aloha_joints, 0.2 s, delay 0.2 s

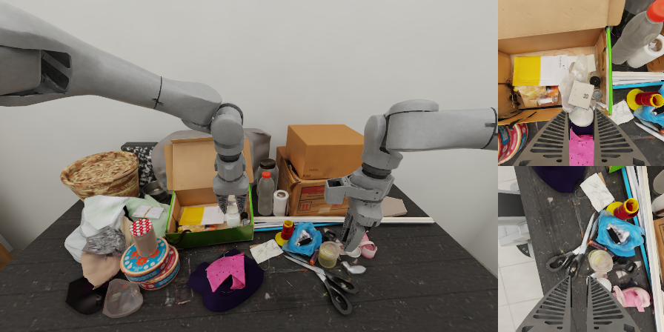R joints 34 -69 -110 -131 25 -70 63, 271 -260 170, 0 0 -100, 98 -18 0, 28. L joints -44 29 126 -100 -173 19 58, 395 78 181, 22 2 -97, 3 -100 -1, 43. Base. Camera -119 26 649, 87 0 -50, 0 -100 1
[-0.771, 0.514, 2.192, -1.747, -3.026, 0.338, 1.013, 0.36, 0.587, -1.200, -1.923, -2.292, 0.430, -1.222, 1.094, 0.23, 0.000, 0.000, 0.000]

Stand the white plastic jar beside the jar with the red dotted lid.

[-0.877, 0.755, 2.195, -1.918, -3.012, 0.536, 1.075, 0.31, 0.587, -1.200, -1.923, -2.292, 0.430, -1.222, 1.094, 0.24, 0.000, 0.000, 0.000]
